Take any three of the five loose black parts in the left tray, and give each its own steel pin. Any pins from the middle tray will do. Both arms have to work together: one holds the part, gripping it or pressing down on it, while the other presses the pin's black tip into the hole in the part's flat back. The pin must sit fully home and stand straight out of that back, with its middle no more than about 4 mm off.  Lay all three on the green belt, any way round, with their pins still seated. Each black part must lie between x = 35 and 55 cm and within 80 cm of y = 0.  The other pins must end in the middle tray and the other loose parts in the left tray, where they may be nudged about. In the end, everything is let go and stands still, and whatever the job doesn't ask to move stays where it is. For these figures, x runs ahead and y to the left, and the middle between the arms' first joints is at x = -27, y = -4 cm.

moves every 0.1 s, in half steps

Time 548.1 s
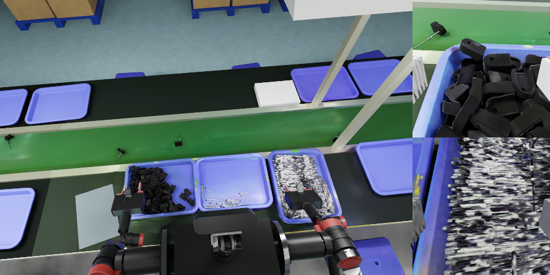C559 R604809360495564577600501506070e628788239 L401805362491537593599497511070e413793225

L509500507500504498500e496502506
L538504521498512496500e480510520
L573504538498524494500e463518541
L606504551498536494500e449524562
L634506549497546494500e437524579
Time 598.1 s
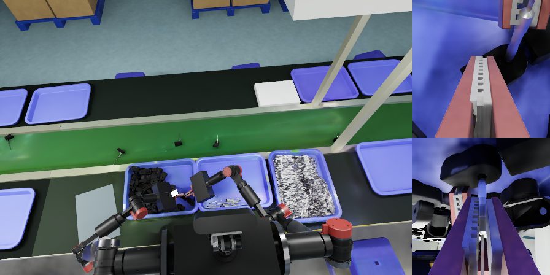C559 R467829356428568484530510405004e566786313 L461834358563571532535511407000e366783282

R500508500
R500506500
hold
hold
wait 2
R500504500
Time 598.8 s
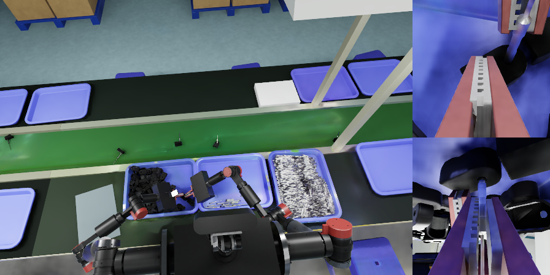C559 R467830356428568484530510405004e566786313 L461834358563571532535511407000e366783282

R500506500
R500506502
R500506502
hold
hold
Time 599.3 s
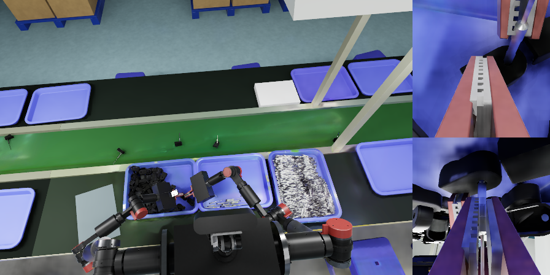C559 R466830356428567484531510405004e566786314 L461834358563571532534511407000e366783282

R500498500 L502488498
R500494500 L502478498
L502484500
R500498498 L498486500
R500496498 L492484497
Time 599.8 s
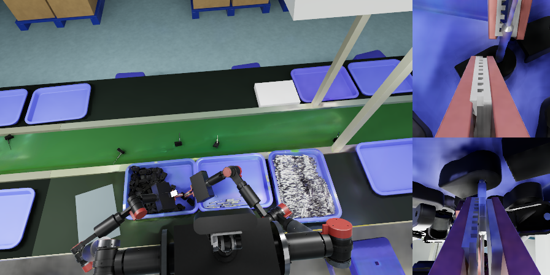C559 R466830356428567485530511405004e566786314 L460832357563572531534511406000e365782283

R500496500 L492486497
R500486500 L492484497
R500476498 L490478495
R500474500 L488476495
R500474500 L490478495
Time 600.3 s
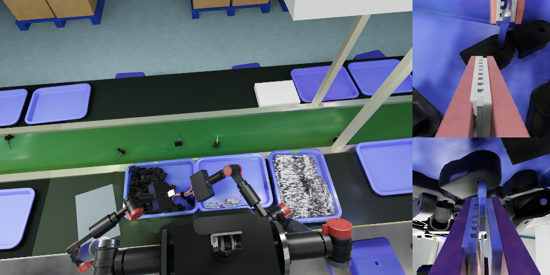C559 R467826356428568484530510405004e566786314 L458827356562572531534511406000e361779282

R500474500 L490478495
R500474500 L488478495
R500486498 L494486500
L500496500
hold
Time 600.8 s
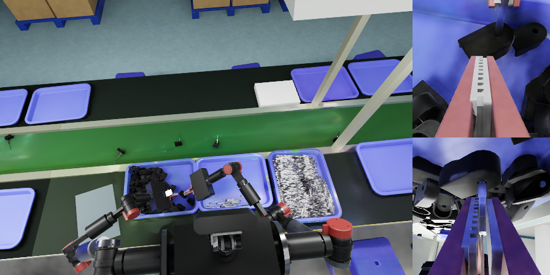C559 R467822356428568484530511405004e566785315 L456823355562572531534511406000e359777282

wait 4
R510492521500508498497e503498506
R534476575498524494497e512494523
R563454632498540494497e522486544
R589432664498552496497e532480555
R599420665498556498496e534478555
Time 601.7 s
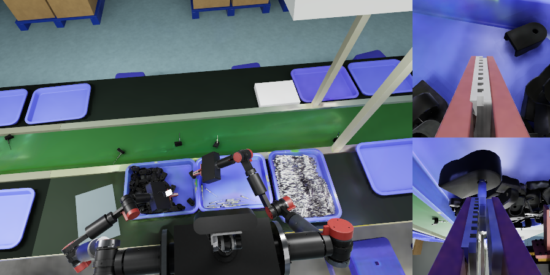C559 R482810384429570507498507400004e570782323 L456823355562572531534511407000e359777282

R591426638498548500496e528478548
R559448585500530502496e518484530
R523480532500512500496e507494511
R503498506
hold
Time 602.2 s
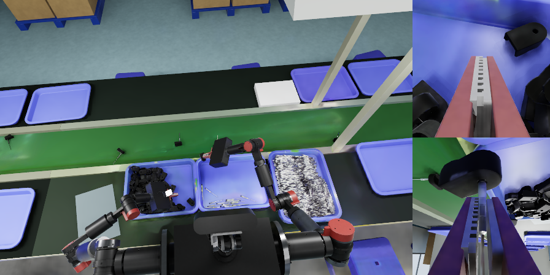C559 R493801401432570520478506403005e575779329 L456823355562572531534511407000e359777282

hold
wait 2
R512510519500506502496e506504498
R547536568500524504496e522510502
R591566618500542504496e540514503
R631588641500554504496e550516504
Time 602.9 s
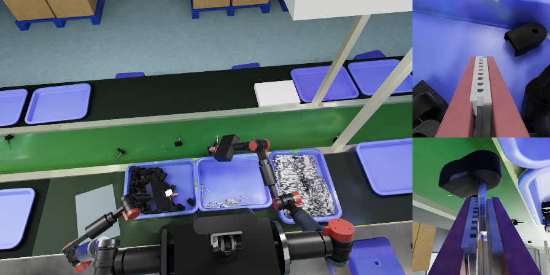C559 R506810418436568535457506410005e579781330 L456823355562572531534511407000e359777282

R651592637502556502496e552516502
R642580608502546500496e544512502
R595550564502528500496e528508500
R538520523502510500496e512504499
R506504502
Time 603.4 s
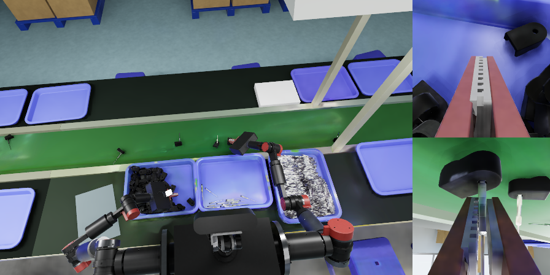C559 R531825438448568552433506426005e588784330 L456823355562572531534511407000e359777282

hold
hold
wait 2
R500510500 L510506497
R500522500 L520510496
R500516500 L512506497
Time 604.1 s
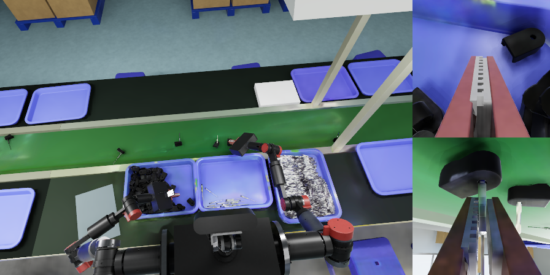C559 R531828438448568552433506426005e588784330 L458824355563571531534511407000e361779282

R500506500 L512506495
R500506500 L521512494
R500504500 L514508497
R502504500 L508504499
R500508500 L510506497
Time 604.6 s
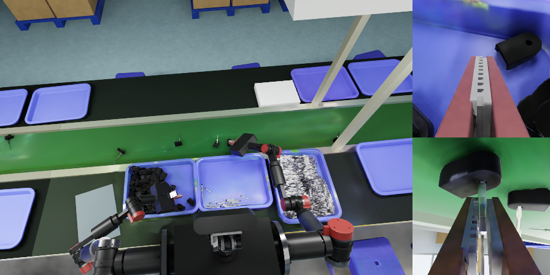C559 R531829438448567552433506426005e588784330 L461826354563571531534511407000e364782281

R500506500 L512506497
L512506497
R500500500500500500514 L512506497
R500500500500500500513 L510506495
R500500500500500500507 L510506497
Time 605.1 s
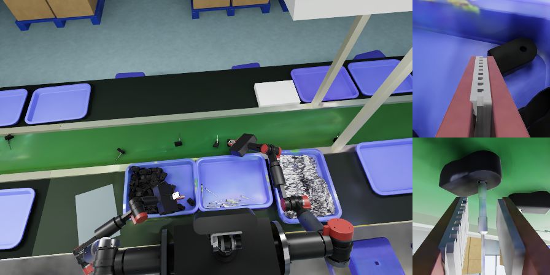C559 R531829438448567552433506426017e588784330 L464827353563571531534511407000e367784281

L512508497
R504492494 L512508497
R509484491 L510506497
R506490495 L506502498
R506492495 L504502498
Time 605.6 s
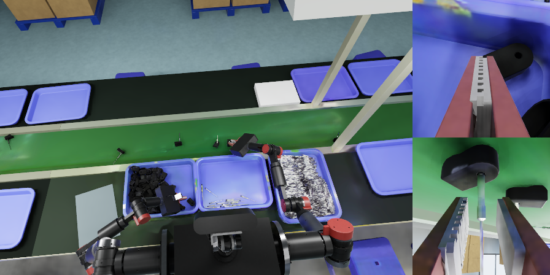C559 R532827437448567552433506426017e588785329 L467829352563571531534511407000e369786281

R507488493 L504504498
R507490493 L504502498
R507492493 L504502498
R507490493
R504490494 L502502498
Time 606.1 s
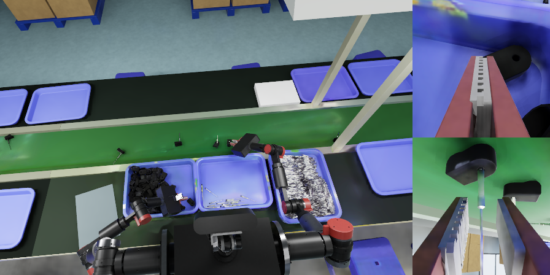C559 R533824435448567552433506426017e589786327 L468829352563571531534511407000e370787280

R504492496
R504494496 L502502500
R504494494 L502502500
R504494494 L502502500
R504494496 L502502500
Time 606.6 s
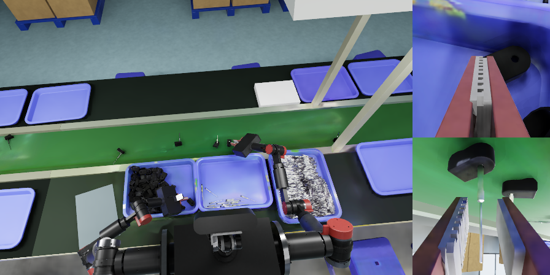C559 R535822433448567552433506426017e590787327 L469830352563571531534511407000e370787280

R502496496 Le507506491
R502496498 L502500500e507506491
R502498498524470476500 L504502498
R500500500548438450500 L506504498502500498500
R502500500529462468500 L504502498
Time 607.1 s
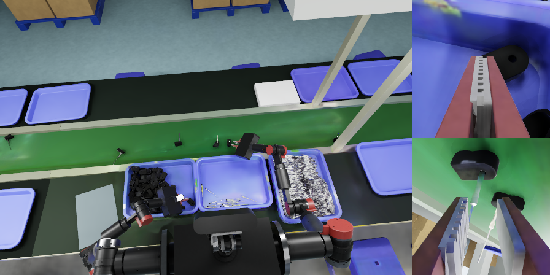C559 R535823432448568552458533415017e594788327 L469831351563571531534511407000e372789279

R502500500529460468500 L502502498
R500500500548436450500 L506502498
R500498502531462470500 L504500498
R502500500531462470500 L504502498
R500500500548436450500 L506504498
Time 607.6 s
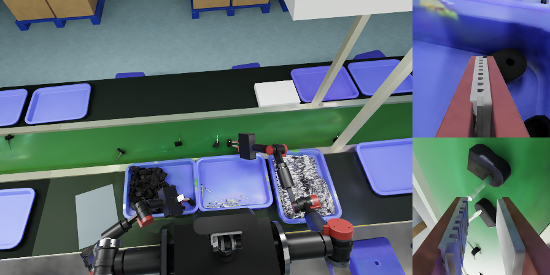C559 R535822432448568552517568428017e600787329 L470831351563571532534511407000e373789278

R500500500529462468500 L504502500
R500500500531462470500 L504502500
R500500500548436450500 L504502498
R502500500529462468500
R502498502531460468500
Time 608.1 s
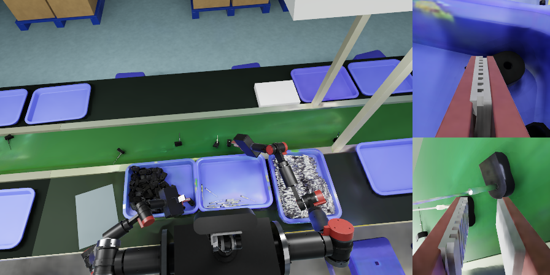C559 R535822433449568552564571471017e606785332 L471831351563571532534511407000e373790278

R500500500548436450500
R500500500529462470500 Le510508495
R502500500504494494500 Le510508495
hold
hold
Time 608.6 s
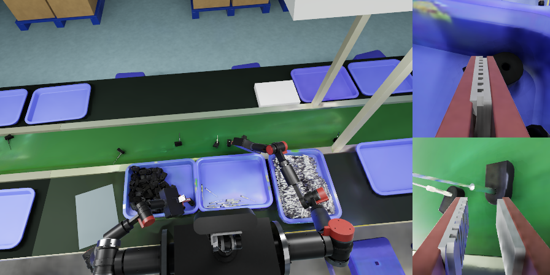C559 R534822432449568552579561499017e611784333 L471832350563571532534511407000e374791278

hold
R504498498504496498500e508502497
R523496494515490491500e531506489
R544494480526480482500e558512475
R554496458532468475500e581512463
R557504437537462469500e600508452
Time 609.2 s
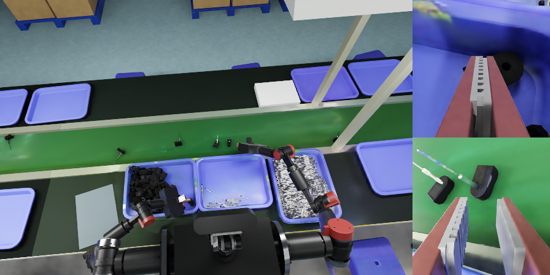C559 R543819426448564557585545527017e624785327 L471832350563571532534511407000e375791277

R550510406537454467500e611502441
R544520377533448465500e612492433
R532528358529448468500e604484430
R528534352522450472500e596476432
R518530359514456477500e575474440
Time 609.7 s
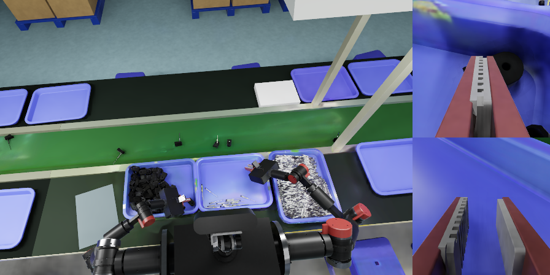C559 R551826391441565548567507574017e650783311 L471832350563571532534511407000e375791277

R516520385509466485500e558476453
R510514431505480492500e535484471
R504506474502494498500e513494489
R500500496
hold
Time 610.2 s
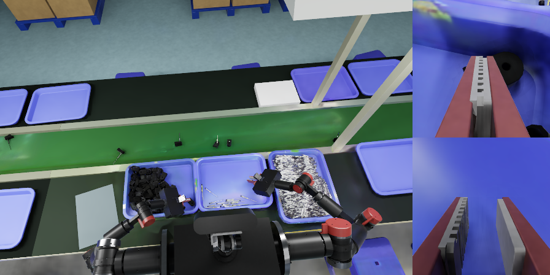C559 R553828378438566542557502582017e658779304 L471832350563571532534511407000e375791277

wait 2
R503510468502492496500e511494489
R506530400505474490500e535480463
R512540353505462488500e551468444
R512528377502470494500e540472453
R506512446500488498500e518486479
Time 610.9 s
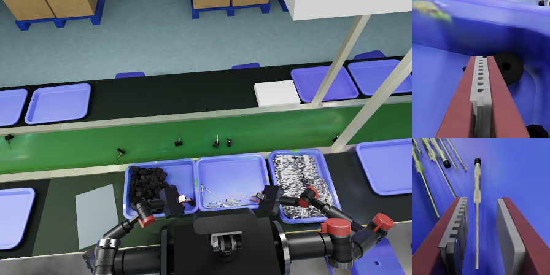C559 R555835352434569530538496593017e665775295 L471832350563571532534511407000e375791277

R503504490
hold
hold
hold
R492502505
R483506509
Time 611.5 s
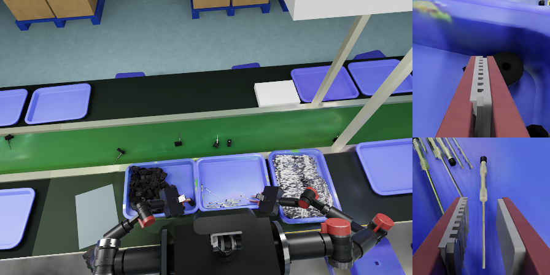C559 R554835352434569530537495593017e665775295 L471832350563571532534511407000e375791277

R479506510
R479506510
R479506510e476526500
R479506512e474526498
R487510507
